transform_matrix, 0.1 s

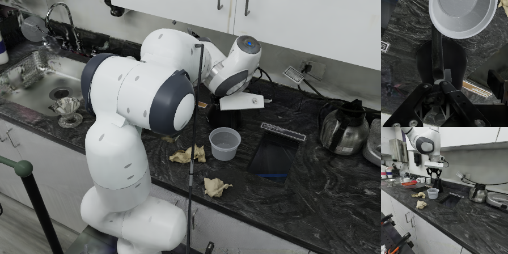R 570 2 193, 28 25 -93, -58 82 5, 53. Camera -344 -322 986, 65 33 -68, 46 -89 0
matrix: -0.769 -0.576 0.276 0.570 -0.521 0.816 0.253 0.002 -0.371 0.051 -0.927 0.193; gripper: 0.053

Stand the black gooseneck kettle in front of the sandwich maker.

matrix: -0.733 -0.607 0.308 0.592 -0.547 0.795 0.263 -0.005 -0.405 0.024 -0.914 0.189
